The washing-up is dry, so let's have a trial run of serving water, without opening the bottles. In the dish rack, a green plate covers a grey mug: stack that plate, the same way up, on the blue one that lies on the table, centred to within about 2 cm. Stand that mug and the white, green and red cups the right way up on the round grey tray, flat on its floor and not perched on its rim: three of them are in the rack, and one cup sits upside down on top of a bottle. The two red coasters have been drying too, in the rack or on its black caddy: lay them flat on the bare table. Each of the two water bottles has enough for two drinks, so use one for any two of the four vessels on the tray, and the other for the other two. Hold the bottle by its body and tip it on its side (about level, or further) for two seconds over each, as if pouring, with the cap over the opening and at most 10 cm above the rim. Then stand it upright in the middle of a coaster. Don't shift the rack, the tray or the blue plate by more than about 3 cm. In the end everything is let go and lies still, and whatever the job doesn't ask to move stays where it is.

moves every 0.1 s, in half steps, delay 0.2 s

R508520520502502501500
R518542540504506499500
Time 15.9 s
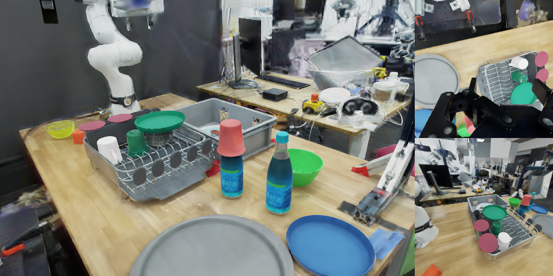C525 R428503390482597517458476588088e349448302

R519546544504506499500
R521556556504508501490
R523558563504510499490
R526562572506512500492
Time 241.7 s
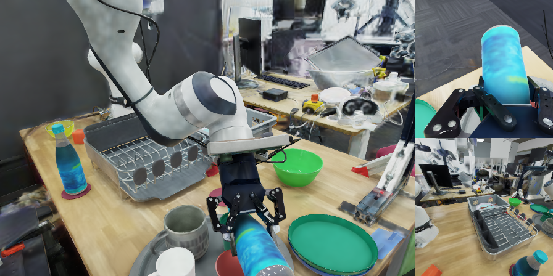C525 R516596335510562422401500487066e425472366

hold
hold
hold
hold
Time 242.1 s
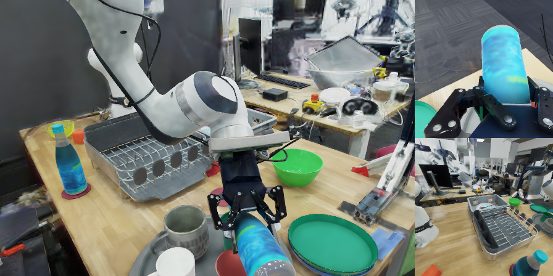C525 R516595336510560421401500487066e425473367

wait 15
R497494527514504503490
R495488551526506505490
R497476577537504510490
R499468595546500514490
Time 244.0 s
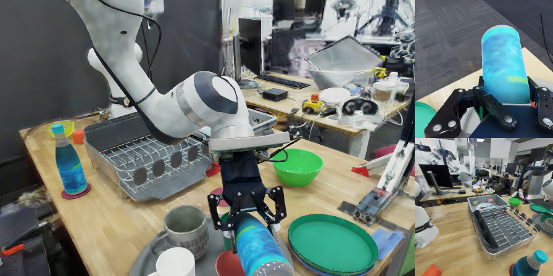C525 R516595336509562422401500489066e424472366

R499472576540498512490
R501470572542496514490
R500472574544494515490
R500482561536494512490
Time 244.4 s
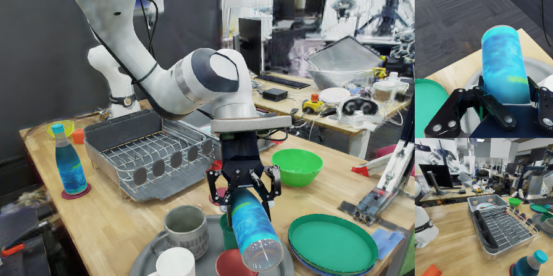C525 R515591350503577436401496491066e422467362

R502476568540492514490
R501474577544490515490
R504480563536492512490
R506474568538490513490
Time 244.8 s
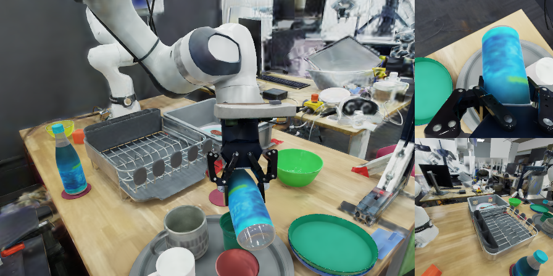C525 R513587360498588452401490488066e421463357

R504470575542490514490
R505478561534492512490
R505474565538490513490
R501472572542490514490
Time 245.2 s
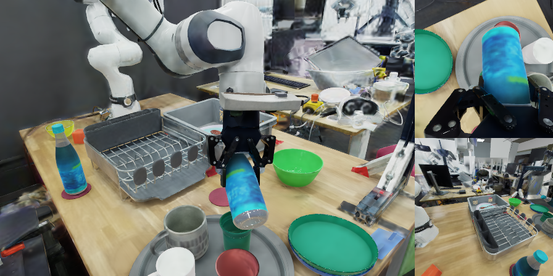C525 R513584369493594467402487483066e421460353

R501478558532492511490
R500480561536492512490
R497482571542492514490
R492492584549490517490
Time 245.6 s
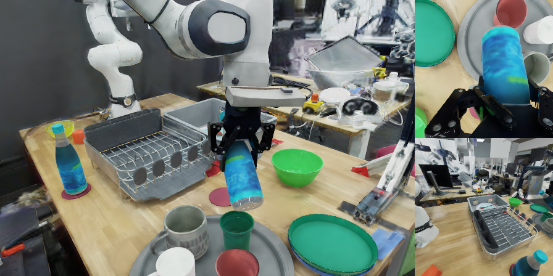C525 R513581379489598484404485477066e421459350

R494496587551490518490
R494510587552490516490
R494522587552492516490
R496540585554492514490
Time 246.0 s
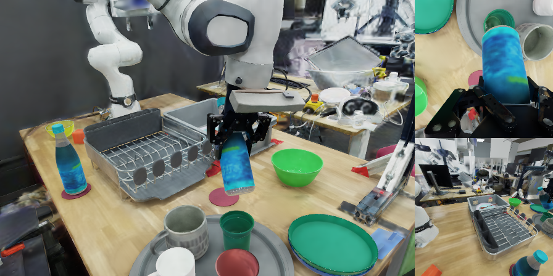C525 R510579393481598511406485470066e423460347

R499554584555494512490
R508546558540496507490
R512550559539498505490
R511550567543498504490
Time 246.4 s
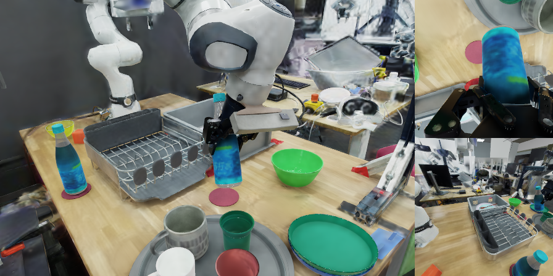C525 R506585405472590534408485463066e428463346

R512538557535500502490
R511542561539502503490
R511542565542504502490
R513534555536504500490
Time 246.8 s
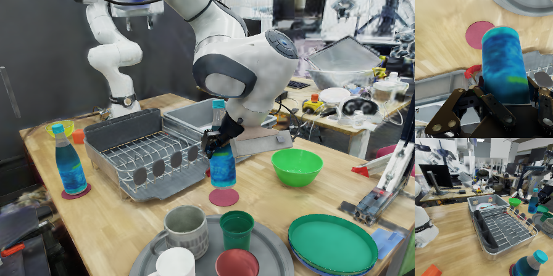C525 R504589412469582548409488460066e433467345

R515544541526508498490
R517546531518512496490
R516546527515512494490
R514542522510512495490
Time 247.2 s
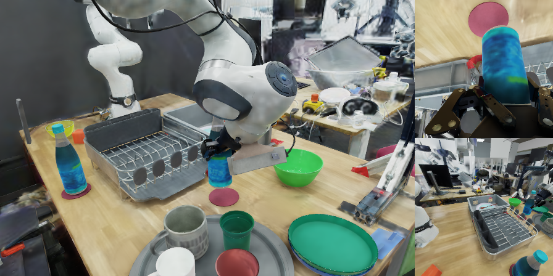C525 R503595420469573560408493461066e437472343

R511538512508508496490
R511532506506506496490
R510528501503504497490
R513526500
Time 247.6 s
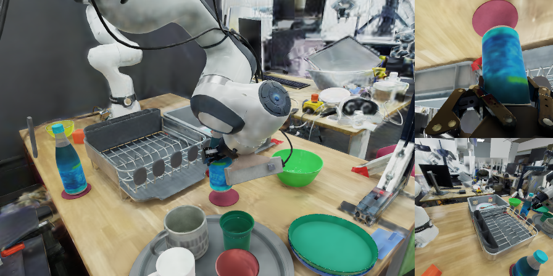C525 R504600423472571565407495465066e440475344

R513526500
R514528503
R514524503504502495490
R516518503506502496490
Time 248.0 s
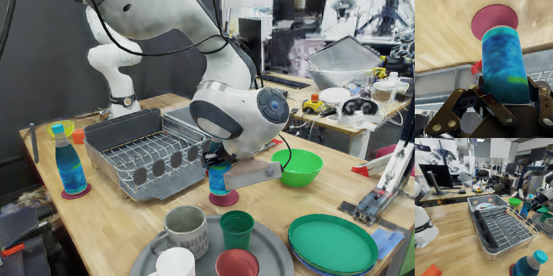C525 R503603422472571565406495465066e441476344

R516512503505502498490
R518508504505502498490
R518506504
R515506505
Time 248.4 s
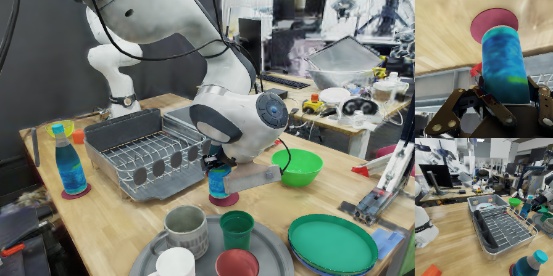C525 R503605422472571565407496465066e441477344

R514506503
R508506501
R504506501
hold
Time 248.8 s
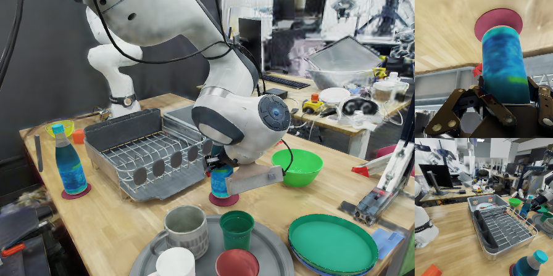C525 R505605422473570566406497465066e442478343

hold
hold
hold
hold
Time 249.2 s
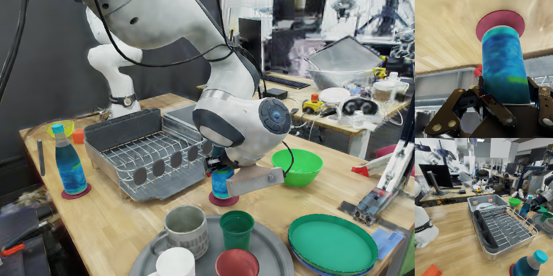C525 R505606423473570567406497465066e443479343

hold
R499502497
R499506496
R498508495
R498508495
R498508495498500499522
R498506495498500499522
R498504495498500499522
R498504495498500499516
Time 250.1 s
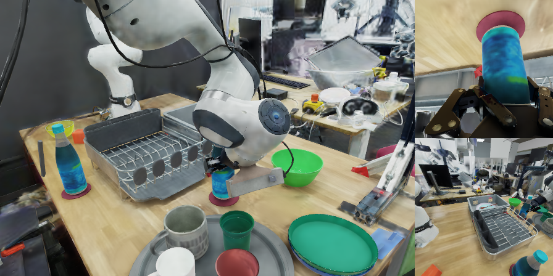C525 R505606423474570567406497466073e443479343

R503482478498500499507
R510462463
R518430443
R516404427
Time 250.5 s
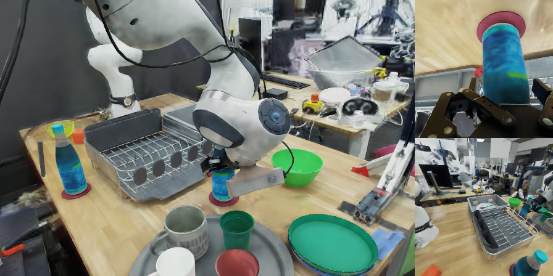C525 R506606422474570567406498466088e443479342

R507382424
R496374425496496505500
R487370434496496507500
R479372444493496508500
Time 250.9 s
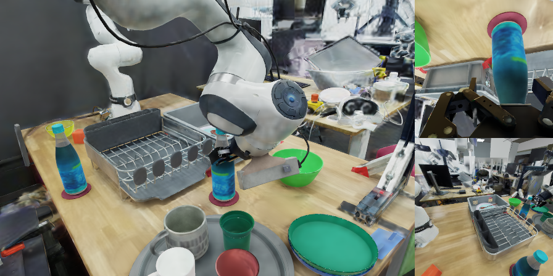C525 R513593415478569569405501468088e440473339

R473410457493496508500
R469450468490496509500
R466486476490496509500
R467504478492496510500
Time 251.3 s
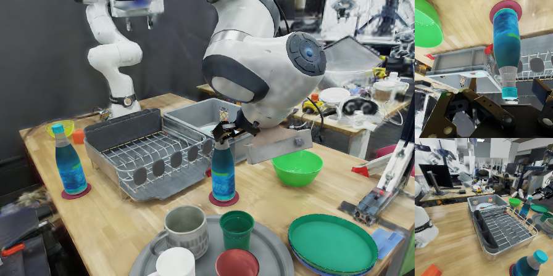C525 R515576410478569569406503467088e434465335

R469508479492496510500
R473504480493496508500
R480500485494498506500
R489494490496500505500
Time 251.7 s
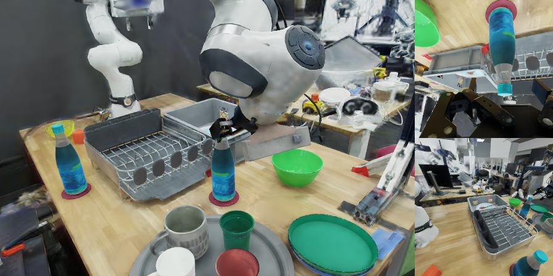C525 R513575409476569568406500466088e432464335

R494492494
R497494497
hold
hold
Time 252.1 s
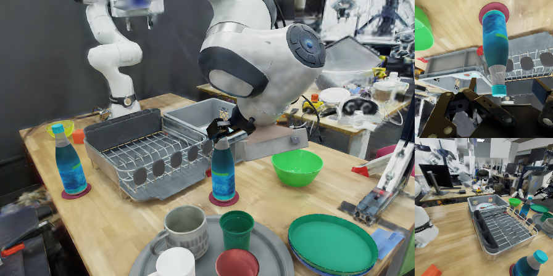C525 R511575407474570567406497466088e432463335

hold
hold
hold
hold
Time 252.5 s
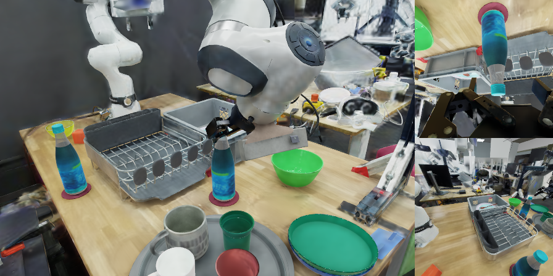C525 R511575407474570566406497466088e431463334

hold
hold
hold
hold
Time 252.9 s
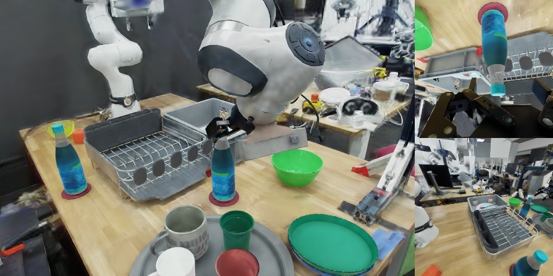C525 R511575407474570566406497466088e431463334

hold
hold
hold
hold
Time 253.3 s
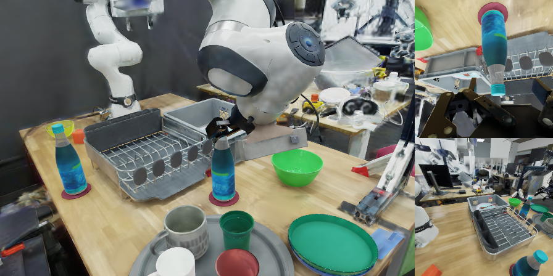C525 R511575407474570566406497466088e431463334

hold
hold
hold
hold
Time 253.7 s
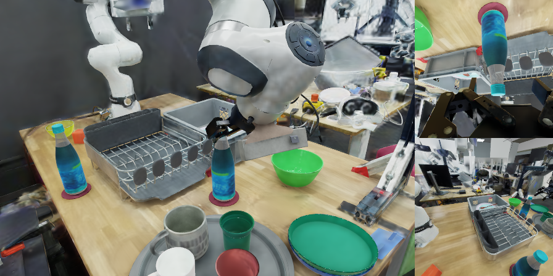C525 R511575407474570566406497466088e431463334

done
